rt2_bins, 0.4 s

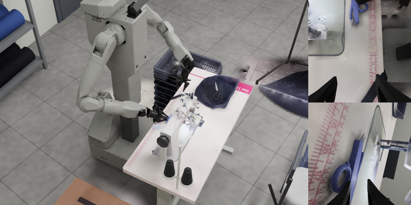R 403 -100 26, 73 50 -46, 38 27 89, 22. L 408 117 146, 1 -57 -82, -100 0 -1, 50. Base. Camera 1236 -1839 2166, -33 61 -72, 88 48 0

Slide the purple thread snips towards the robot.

0 111 126 134 123 141 130 190 128 128 128 128 128 128 111 128 128 128
